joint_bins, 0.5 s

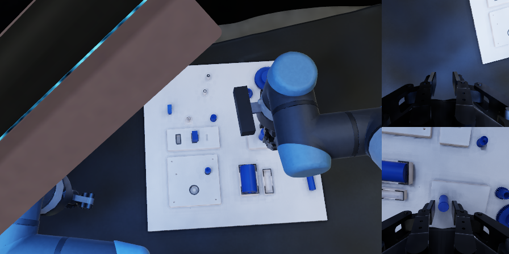R joints -189 -79 126 -137 -90 -91, 463 -192 60, 0 0 -100, 99 -15 0, 27. L joints -202 -103 127 -119 -90 5, 407 226 198, 9 -4 -100, -46 -89 0, 27. Camera 186 61 1058, 31 -9 -94, -29 -96 0

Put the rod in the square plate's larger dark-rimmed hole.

128 127 127 129 128 128 0 128 128 128 128 128 128 81
